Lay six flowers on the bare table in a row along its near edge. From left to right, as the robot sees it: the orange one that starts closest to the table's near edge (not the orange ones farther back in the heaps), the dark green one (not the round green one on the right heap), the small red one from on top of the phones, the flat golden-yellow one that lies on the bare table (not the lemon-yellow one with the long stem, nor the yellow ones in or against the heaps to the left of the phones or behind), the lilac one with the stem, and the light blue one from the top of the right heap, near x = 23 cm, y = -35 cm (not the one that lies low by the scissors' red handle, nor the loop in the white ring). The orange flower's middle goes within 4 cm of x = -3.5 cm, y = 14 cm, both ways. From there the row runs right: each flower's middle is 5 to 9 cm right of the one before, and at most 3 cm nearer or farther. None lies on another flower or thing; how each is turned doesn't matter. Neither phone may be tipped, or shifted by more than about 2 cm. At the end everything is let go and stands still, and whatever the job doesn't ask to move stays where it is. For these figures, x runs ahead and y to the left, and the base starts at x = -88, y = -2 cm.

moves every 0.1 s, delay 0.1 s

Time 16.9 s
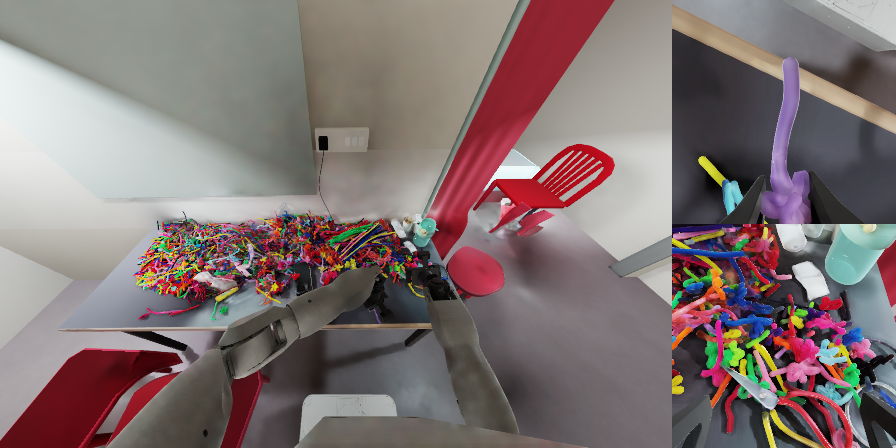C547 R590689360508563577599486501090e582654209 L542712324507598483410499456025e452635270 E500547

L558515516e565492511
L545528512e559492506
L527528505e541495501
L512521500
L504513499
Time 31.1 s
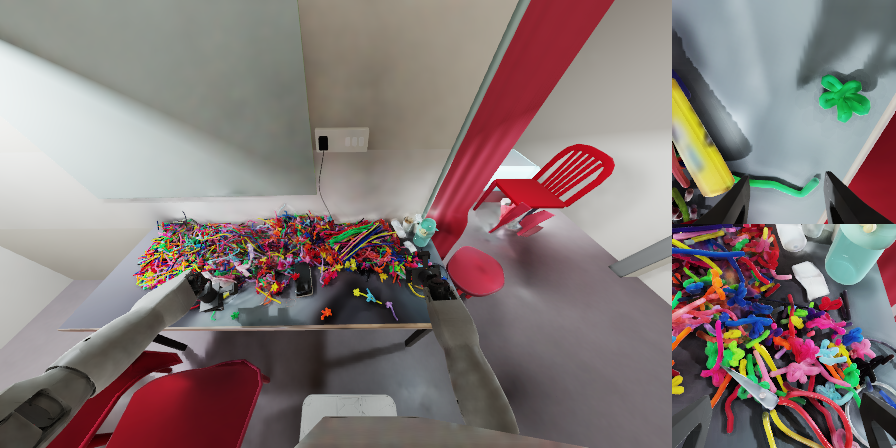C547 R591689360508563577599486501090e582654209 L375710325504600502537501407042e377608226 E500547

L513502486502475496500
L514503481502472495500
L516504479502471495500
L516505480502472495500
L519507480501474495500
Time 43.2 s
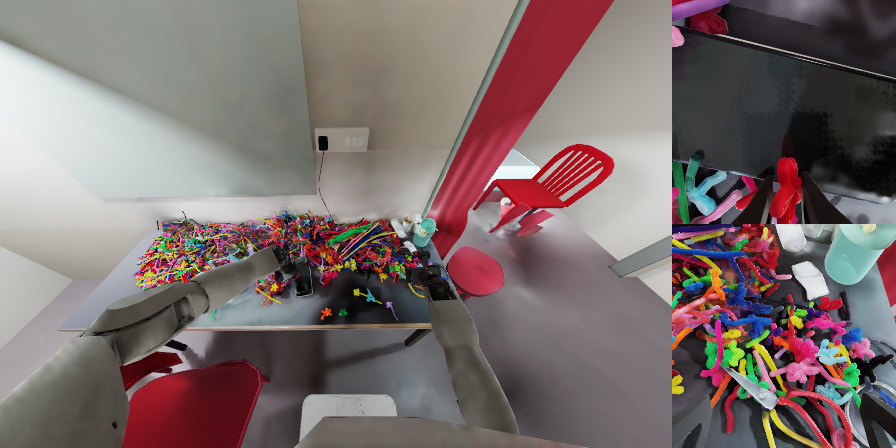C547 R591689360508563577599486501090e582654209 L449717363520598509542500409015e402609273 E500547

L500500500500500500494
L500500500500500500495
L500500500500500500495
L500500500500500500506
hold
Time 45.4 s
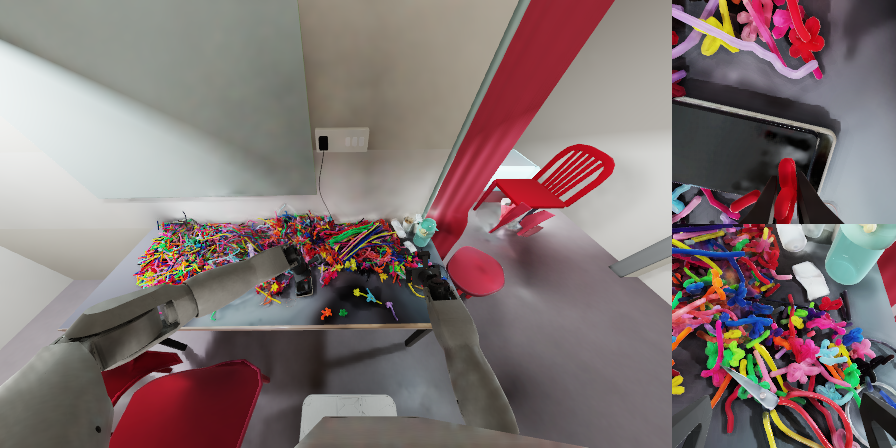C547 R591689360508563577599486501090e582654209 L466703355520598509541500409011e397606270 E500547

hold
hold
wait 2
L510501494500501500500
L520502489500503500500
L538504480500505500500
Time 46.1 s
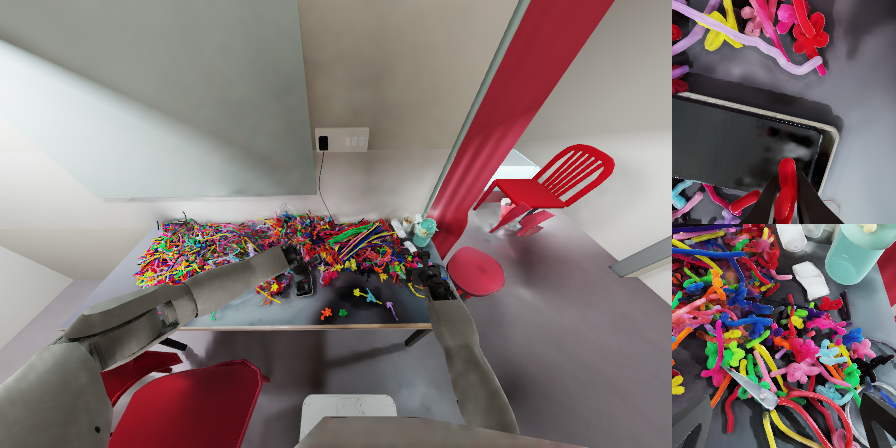C547 R591689360508563577599486501090e582654209 L466703354519598509542500409011e397606270 E500547

L554506472500507499500
L565507467499508499500
L565508464499508499500
L563508465500508499500
L562508465500508499500
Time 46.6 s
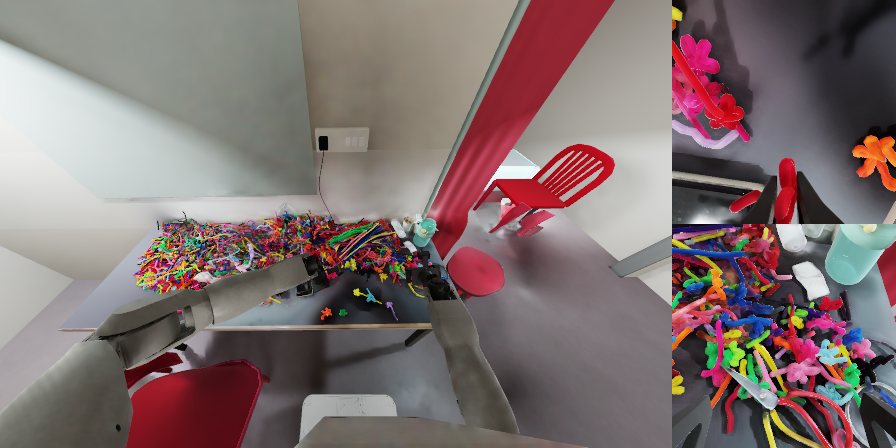C547 R591689360508563577599486501090e582654209 L489705343520598508534501406011e404612271 E500547

L561508465499508500500e528514510
L563507465499508500500e531513511
L564506466499508499500
L564505470500508499500
L548518476500506499500
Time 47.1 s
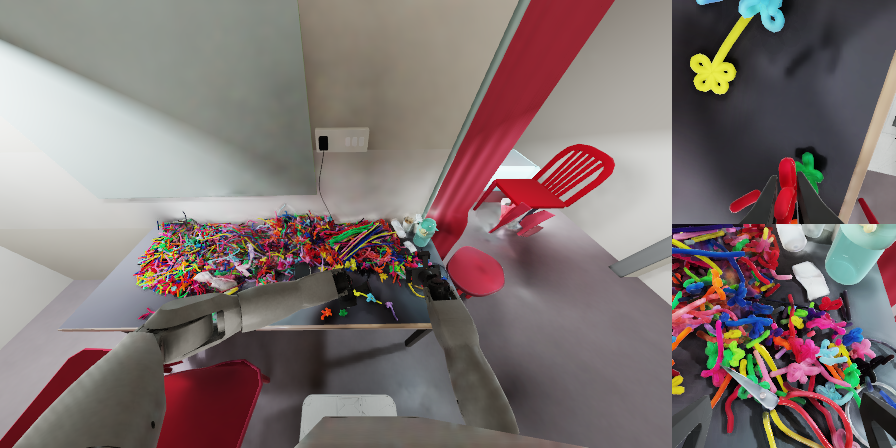C547 R590689360508563577599486501090e582654209 L517709327520598505523500403011e417619274 E500547

L534530482500505499500
L515529495
L503525495
L501517494
L502511497
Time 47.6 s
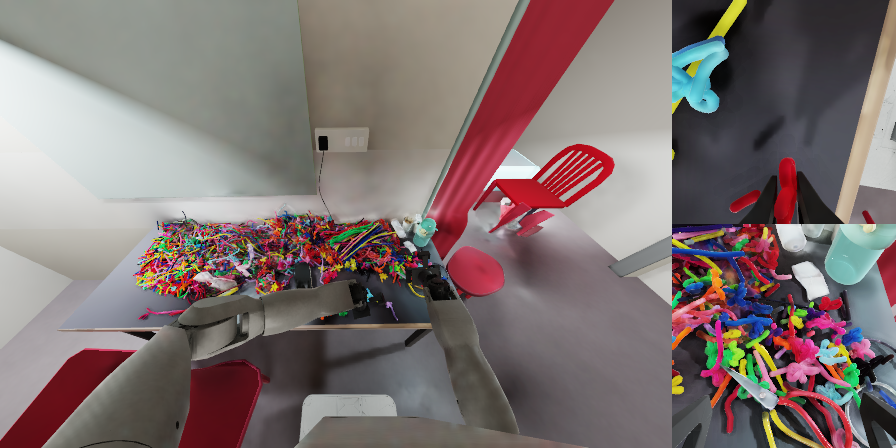C547 R590689360508563577599486501090e582654209 L528719322521598504518500402011e427624276 E500547

L504505497500501500525
L504502497500501500525
L504501496500501500515
L503502497
L503502497
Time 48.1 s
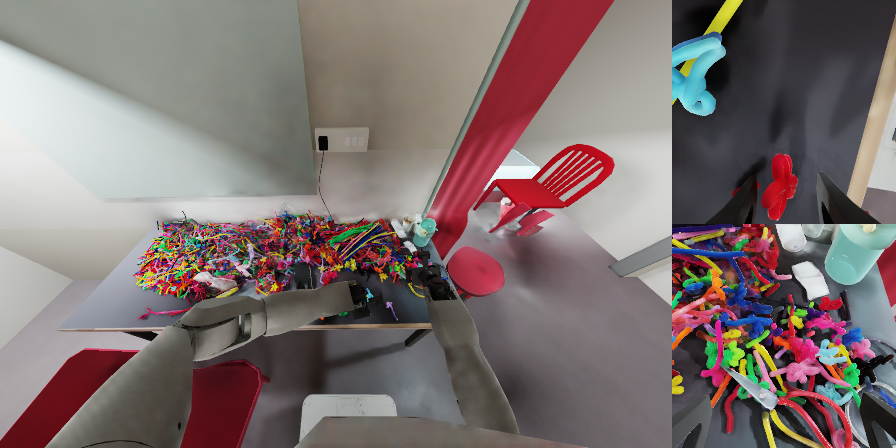C547 R590689360508563577599486501090e582654209 L529721323521598504518500402035e428624276 E500547

L502502497
L501501498
hold
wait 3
L499492499
L497485499
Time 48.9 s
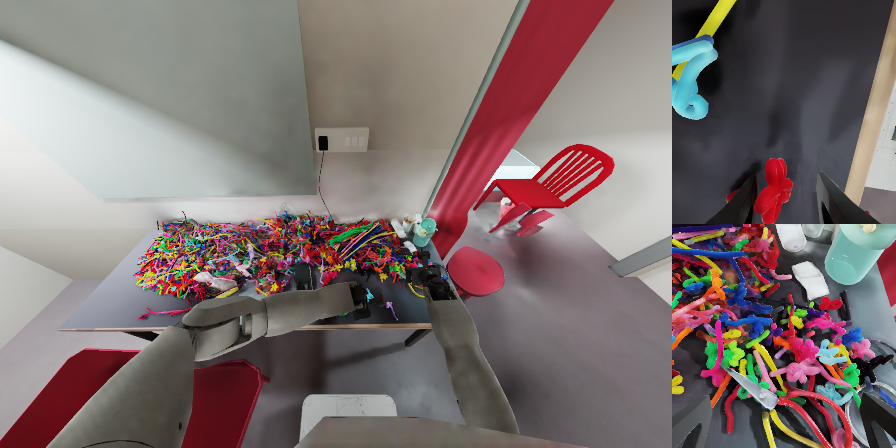C547 R590689360508563577599486501090e582654209 L529721322521598504518500402035e427624276 E500547

L490468500500500500540
L482456502500500500540
L461456507500493500540
L444462510501487500521
R489506498498497501461 L428473508501485501510
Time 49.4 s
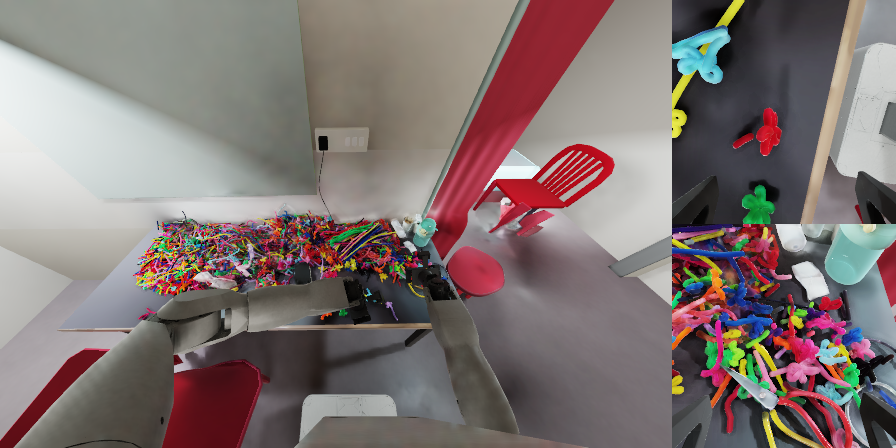C547 R591689360508563577599486501090e582654209 L523706319523597504521499402084e417616277 E500547

R478513495496494503461 L422478508501484502500e440471475
R460524491492489505476 L421484500499483501500e443475468
R449532488489486506500 L422482501499483501500e445476463
R450535490488485506500 L436484502500486500500e456479468
R457531496490486506500 L448487502500489500500e466481475
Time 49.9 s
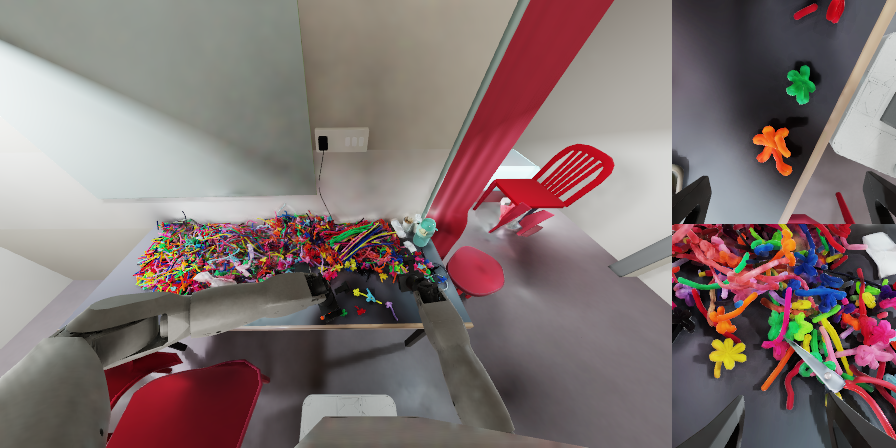C547 R573700355491572568598494519050e583654210 L492697321519598510543500410089e394604269 E500547

R476522506495493503500 L471494500499494501500
R490516511 L491497502
R496511511 L504496501
R496507508 L504497501
R498503505 L502497501e499495504
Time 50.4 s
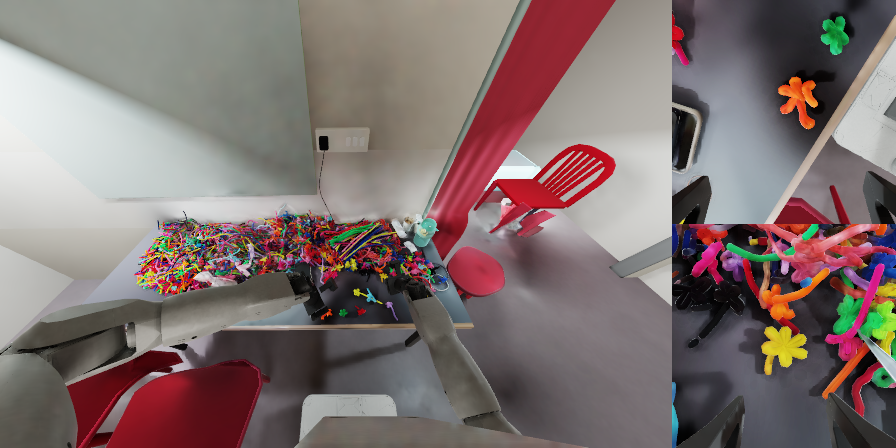C547 R563710356482577561596500528050e584654216 L481696321517598511550501413089e387600263 E500547

R499500503 L501498502e499495504
L501498502
L501498502
hold
hold
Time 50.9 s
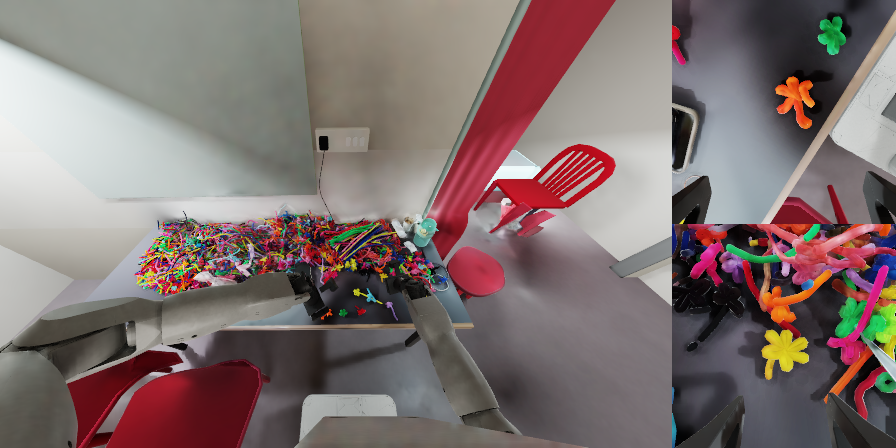C547 R563711357481577561596500528050e584654217 L482696321517598510550500413089e387599264 E500547

hold
hold
hold
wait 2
R499507505
R497513511
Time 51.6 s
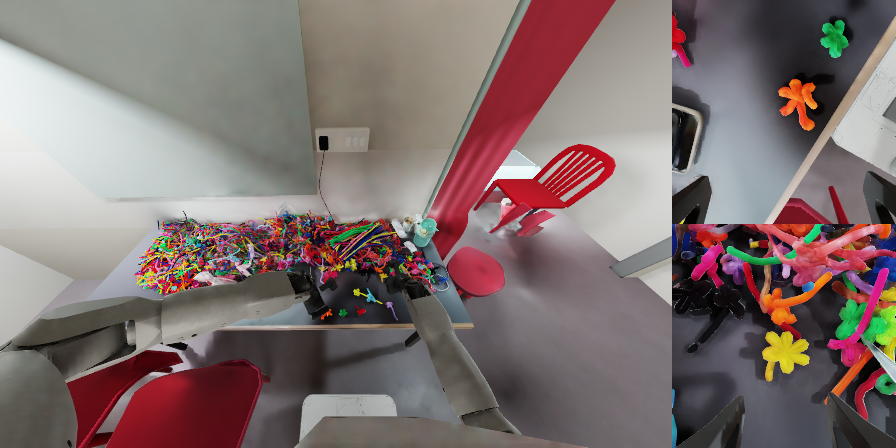C547 R563711358481577561596500529050e583654218 L482695321518598510550500413089e387599264 E500547

R495519518
R493522522
R494518519
R496512514
R498507508
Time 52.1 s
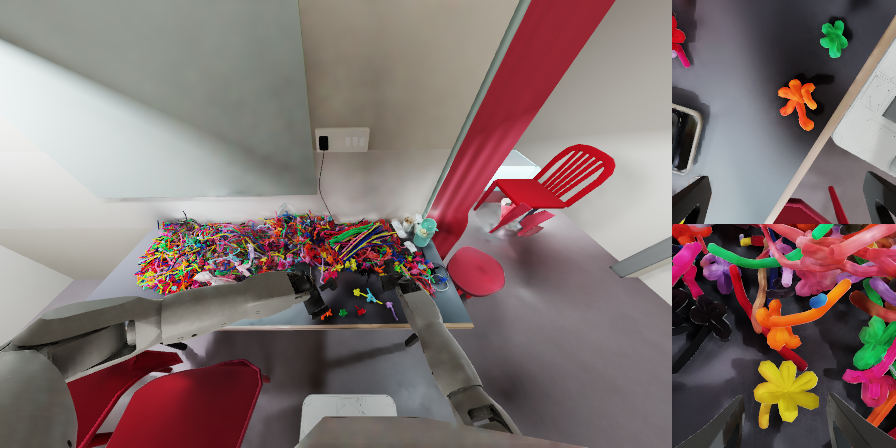C547 R560721365481577561596500529050e580654226 L482695321518598510550500413089e387599264 E500547

R500506505
R500503502500500500495
R500501501500500500495
R500500500500500500492
R500500500500500500492
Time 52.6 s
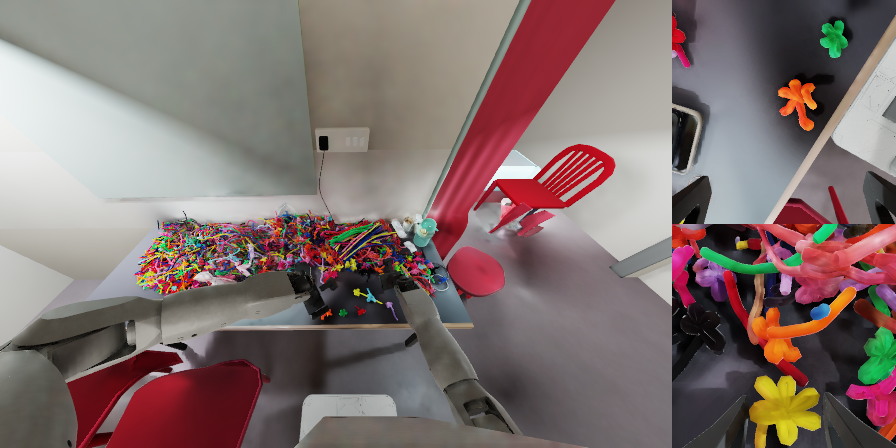C547 R560723367482577561596500528044e579653229 L482695321518598510550500413089e387599264 E500547

R500500500500500500492
R500500500500500500492
R500500500500500500492
R500500500500500500492
R500500500500500500492
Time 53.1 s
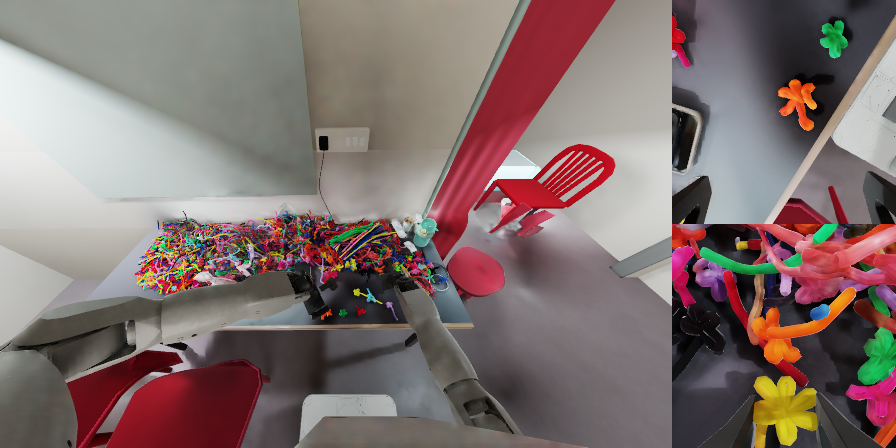C547 R560723367482577561596500528034e579653229 L482695321518598510550500413089e387599264 E500547

R500500500500500500492
R500500500500500500495
R500500500500500500506
R501494495
R502487490
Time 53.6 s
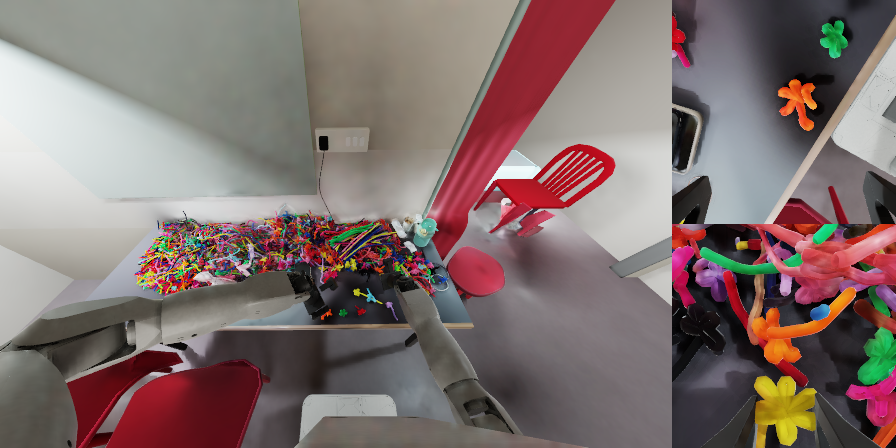C547 R560722367481577562596500528033e579653228 L482695321518598510550500413089e387599264 E500547

R499476479
R495475466
R490482465
R486489471
R492496484
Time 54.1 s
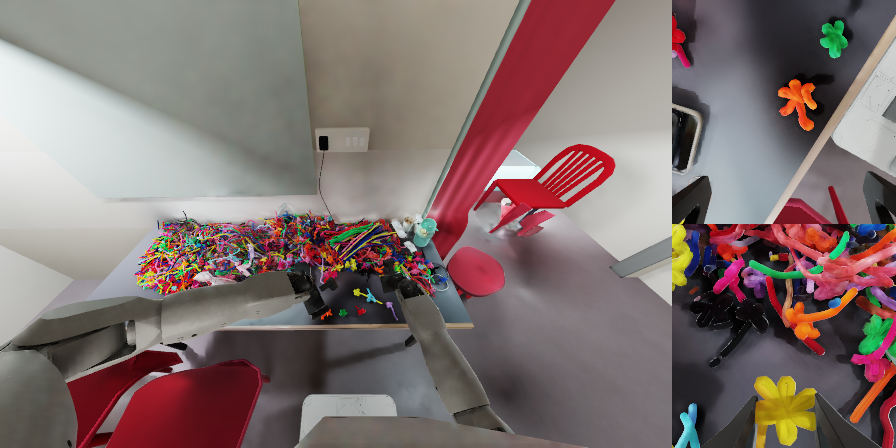C547 R557710358481576562596500529033e580654217 L482695321518598510550500413089e387599264 E500547

R496498493
R499500498
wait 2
R501501499
hold
R497501490500498500500
R494500480500497500500
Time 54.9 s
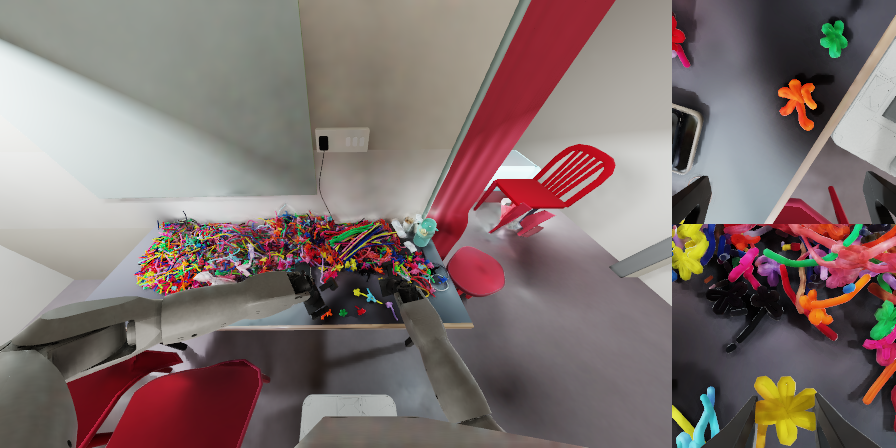C547 R554709355481576562596500529033e580655213 L482695321518598510550500413089e387599264 E500547

R488502461499494500500
R484506446499492500500
R481509438499491500500
R482511436499490499500
R487521453499493500500
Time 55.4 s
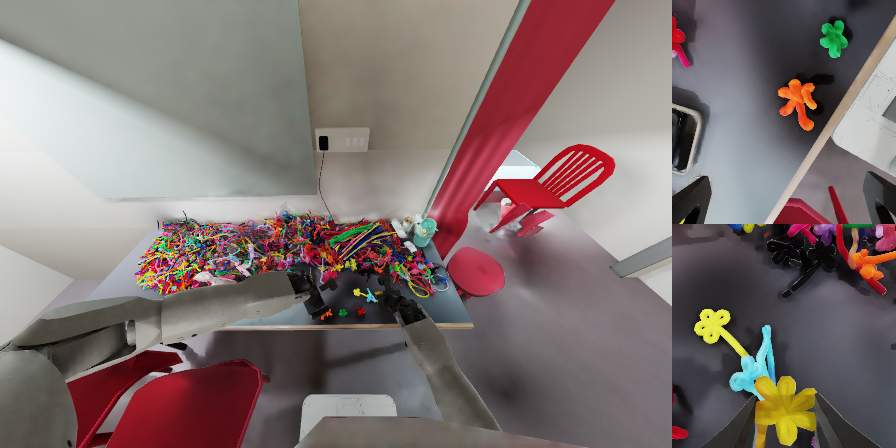C547 R547709334474576560592500540033e584653198 L482695321518598510550500413089e387599264 E500547

R494531470499496500500
R500530487
R500521496
R499513500
R499508501
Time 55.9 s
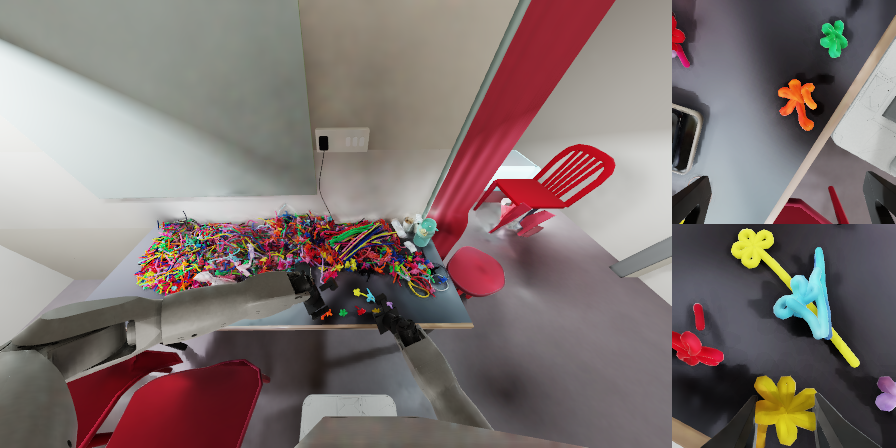C547 R545721323471577557589501545033e587652190 L482695321518598510550500413089e387599264 E500547

R499503502501500500520
R498500502501500500520
R499500501500500500513
hold
hold
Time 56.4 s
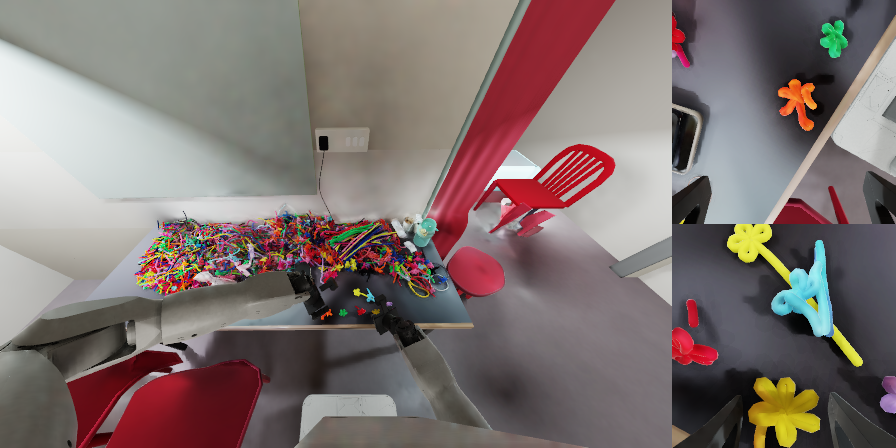C547 R545723323471577557589500545052e587652190 L482695321518598510550500413089e387599264 E500547

R499500502
R499500501
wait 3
R501494496
R504489491
R509476483
R514472471
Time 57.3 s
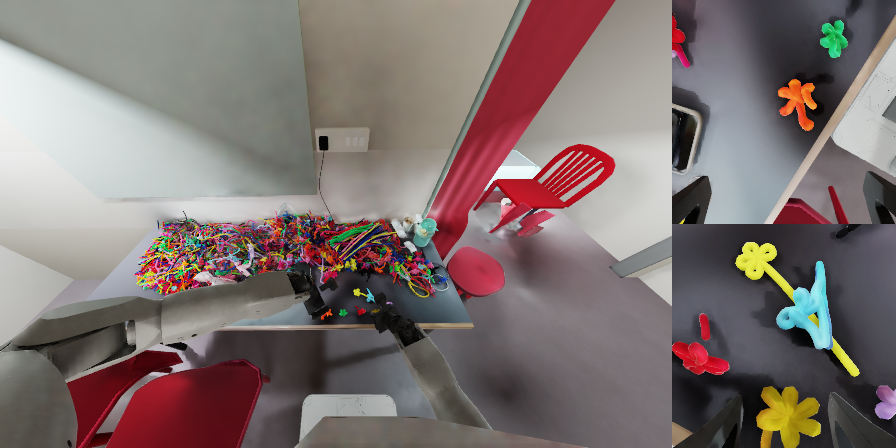C547 R544718323470576558589500545052e588651189 L482695321518598510550500413089e387599264 E500547

R527469478498495497495
R534468489497490496495
R546475519497484492492
R553481542497481489492
R555486555496477488492e577480582
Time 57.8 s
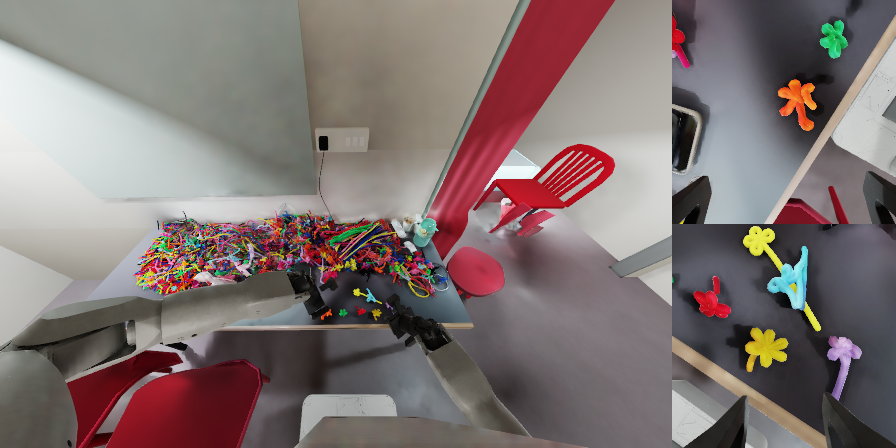C547 R556706317467580550582499557042e605646188 L482695321518598510550500413089e387599264 E500547

R560486560495474487492e577471590
R568486564494473486492e574462596
R576484569494471484492e569454601
R581482574493468483492e562449607
R589479580492465482495e553444612
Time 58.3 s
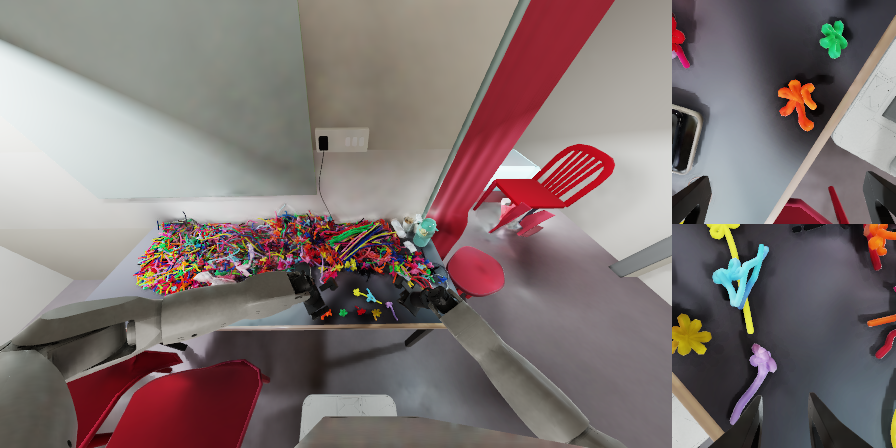C547 R569704333464586535563495578026e626640213 L482695321518598510550500413089e387599264 E500547

R591479580492466482500e543445608
R589478574492468482500e535447599
R591477574492468482500e527448597
R589476569492471483500e521451589
R590476570492471482500e513452588
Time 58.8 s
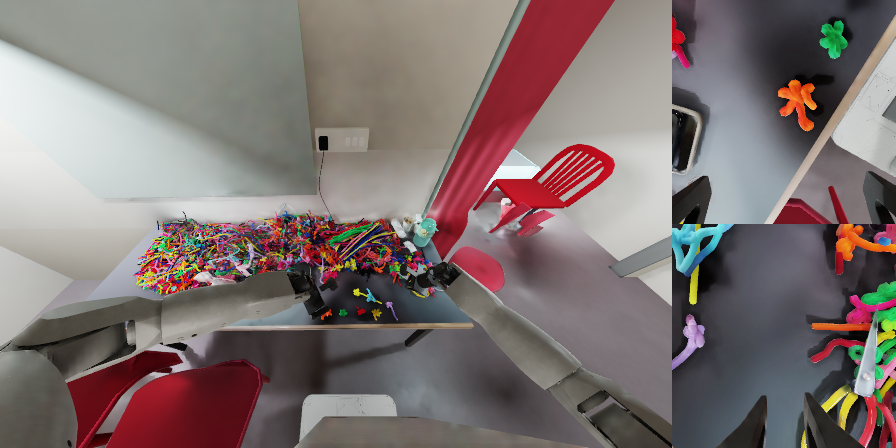C547 R580703347465591522540493591023e634631234 L482695321518598510550500413089e387599264 E500547

R584476564493473483500e508456580
R583476565492473484500e500458581
R577476559493476485500e496462573
R574480559493475485500e487464574
R570484558493474485500e478466576
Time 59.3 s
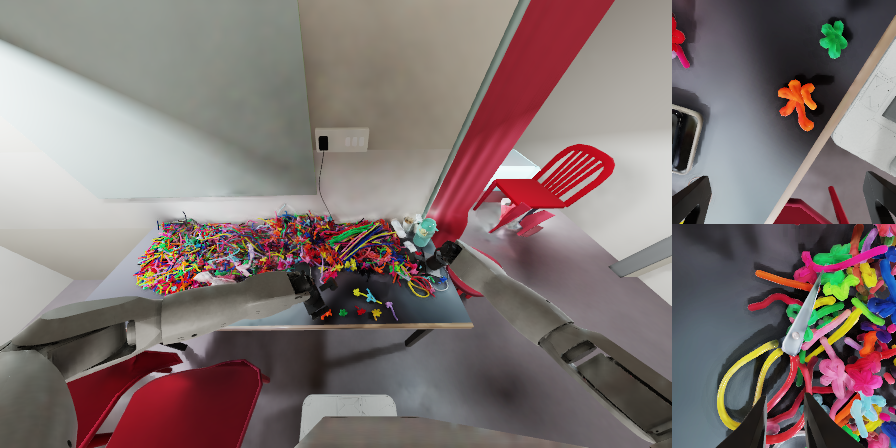C547 R597700361472596509517495598023e634623253 L482695321518598510550500413089e387599264 E500547

R555493548494479488500e475474564
R538501538495485491500e474482551
R524503526497491494500e479489535
R510503515499496498500e486495519
R500501506
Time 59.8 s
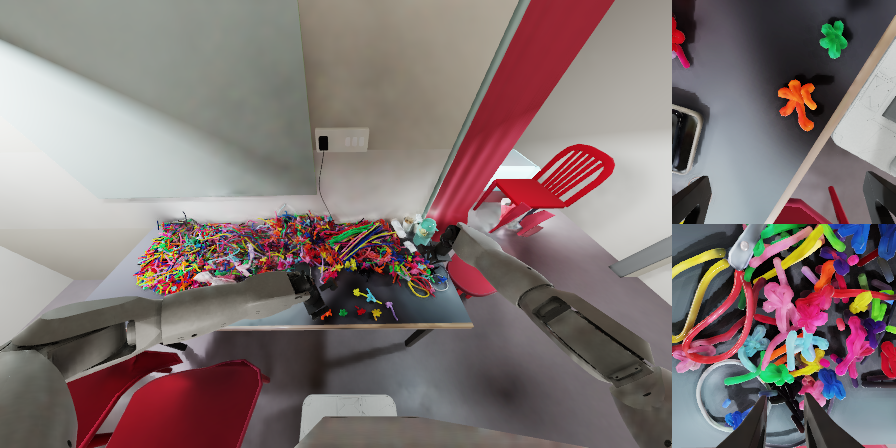C547 R613700375483599500497500600023e628616271 L482695321518598510550500413089e387599264 E500547

R500504498
R501503497
R501502498
R501502498
R501502498
R501502498
hold
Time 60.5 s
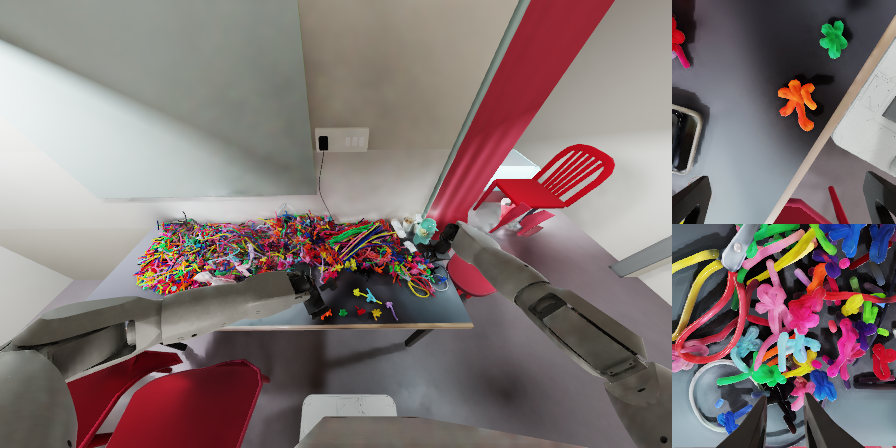C547 R612701376483599499496500600023e626616272 L482695321518598510550500413089e387599264 E500547

hold
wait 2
R499509500
R497517499
R493527499
R489533499
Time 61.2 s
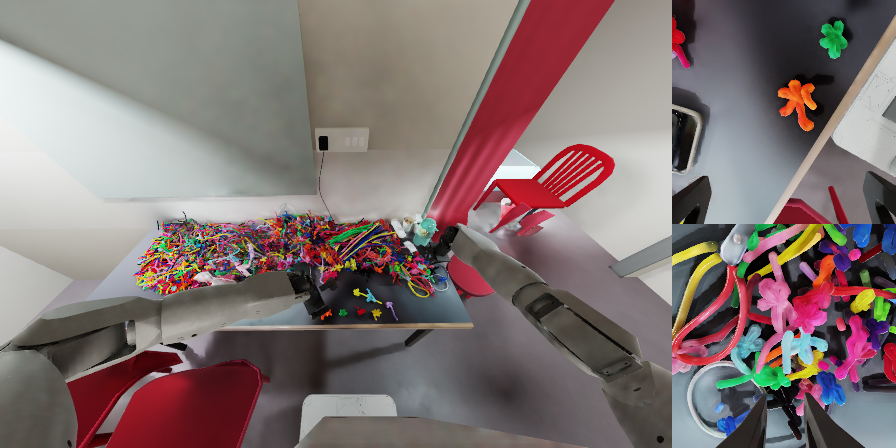C547 R613705375483598499496500600023e625617273 L482695321518598510550500413089e387599264 E500547

R490528499
R492518501
R495509502
R499505503
R501501504501500499495
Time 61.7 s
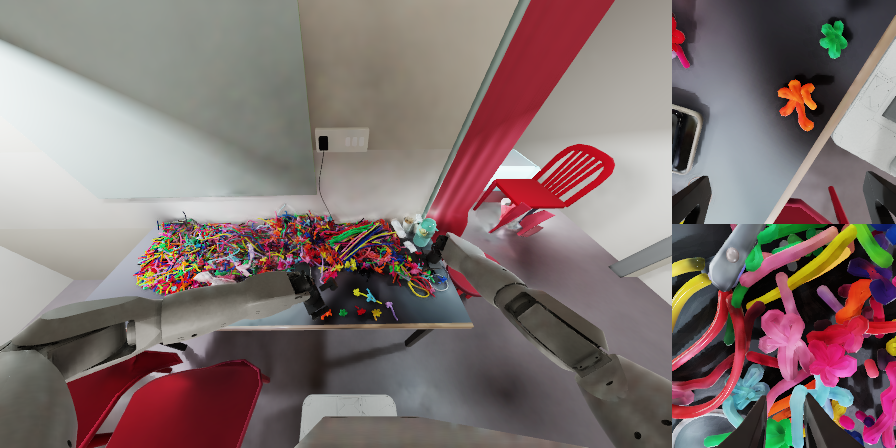C547 R609717374482598498496502600023e617620275 L482695321518598510550500413089e387599264 E500547

R501499503501500499495
R500499502500500500492
R500499502500500500493
R499498502500500500494
R498498503501500500495
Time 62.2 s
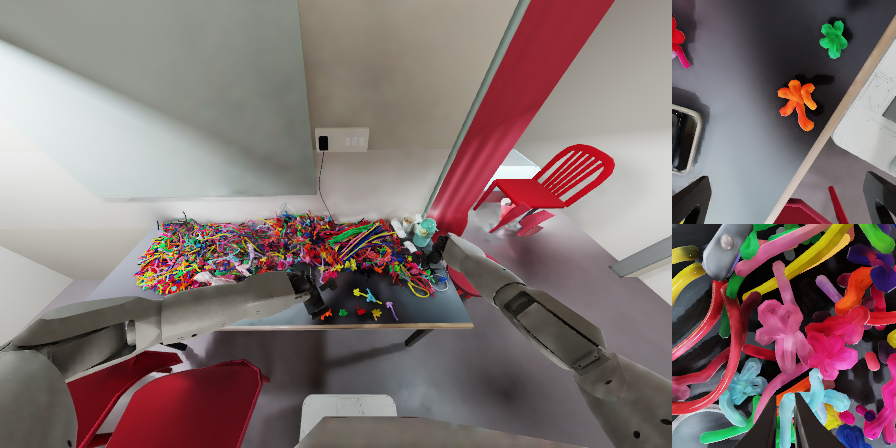C547 R610717374483598498496501600010e617620275 L482695321518598510550500413089e387599264 E500547

R499498502501500500495
R499498501500500500495
hold
hold
hold
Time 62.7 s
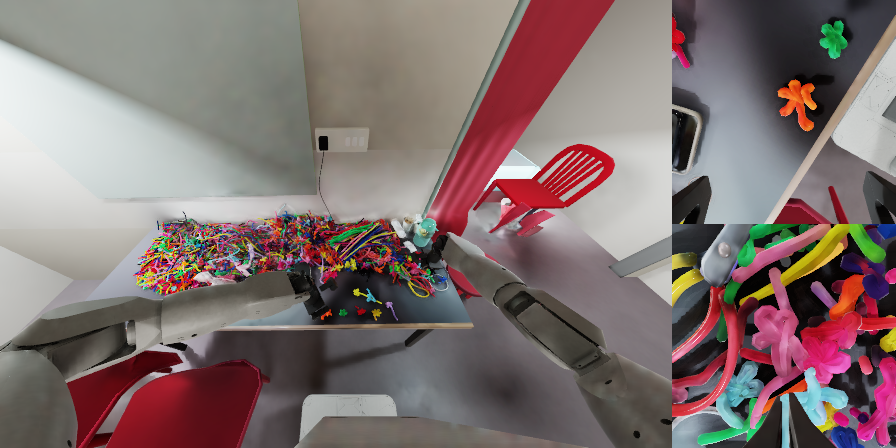C547 R609717375482598499495501600004e618620275 L482695321518598510550500413089e387599264 E500547

R506496501500500500506
R511491501
R512473499
R512458496
R499465481
R495485478
R483498459
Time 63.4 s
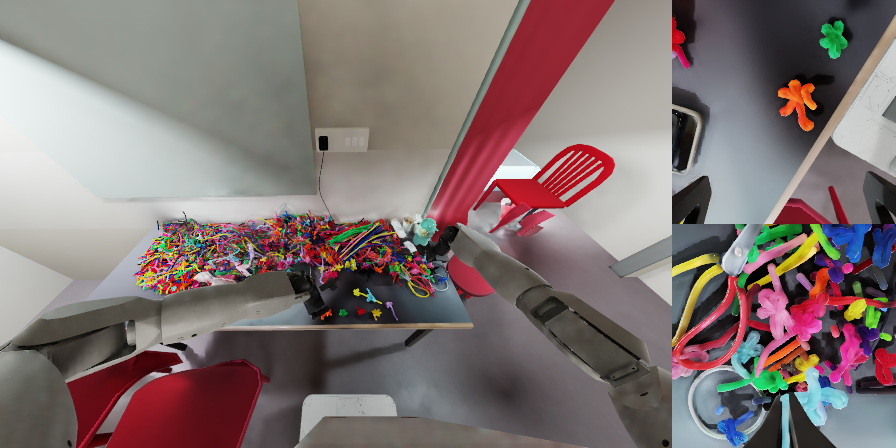C547 R611701374483598502496498600004e628617269 L482695321518598510550500413089e387599264 E500547

R479503458
R479499464
R494501481
R502499494
R502499500
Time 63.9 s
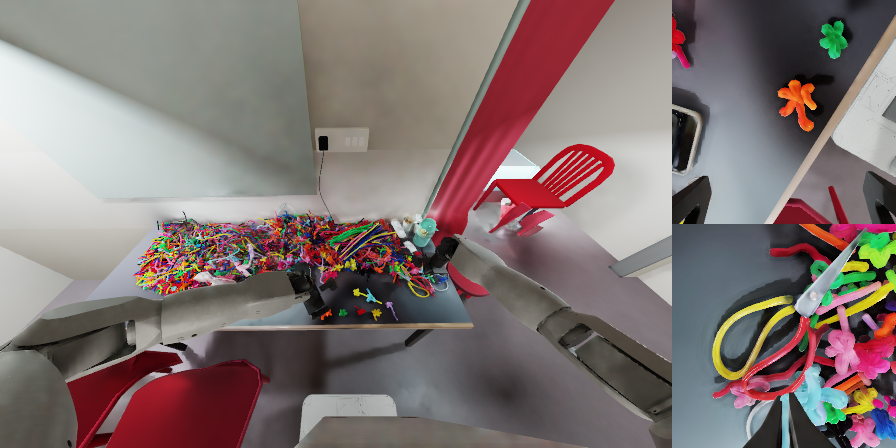C547 R603702359483599499494500600004e636619258 L482695321518598510550500413089e387599264 E500547

hold
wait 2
R495501490
R490503481
R481507462
R476512448
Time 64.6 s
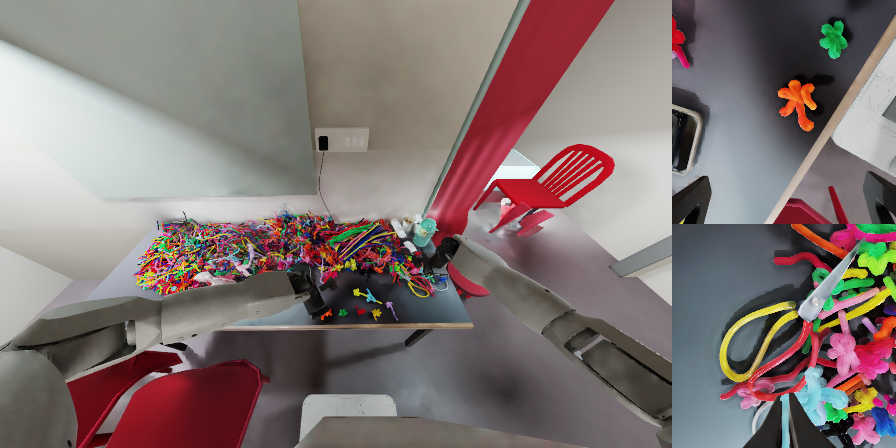C547 R601700357483598500496499600004e638619255 L482695321518598510550500413089e387599264 E500547

R471515438
R471515438
R470514439
R470514440
R478525453
